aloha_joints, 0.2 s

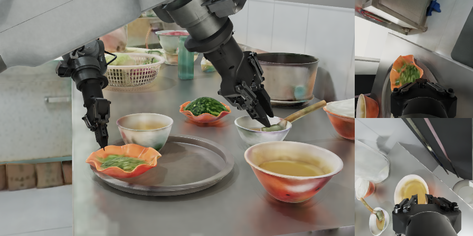R joints 139 -41 -156 100 131 -30 70, 593 -357 193, 61 12 -79, -53 -67 -51, 23. L joints 152 59 -67 -109 6 7 -5, 337 -42 37, 12 -70 -70, -36 63 -69, 3. Camera 287 -1006 413, 21 93 -30, 97 -22 1
[2.656, 1.025, -1.178, -1.903, 0.100, 0.128, -0.090, 0.03, 2.425, -0.710, -2.717, 1.738, 2.279, -0.516, 1.230, 0.25]

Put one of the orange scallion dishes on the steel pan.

[2.649, 1.030, -1.174, -1.899, 0.099, 0.124, -0.083, 0.17, 2.425, -0.710, -2.717, 1.738, 2.279, -0.516, 1.230, 0.27]
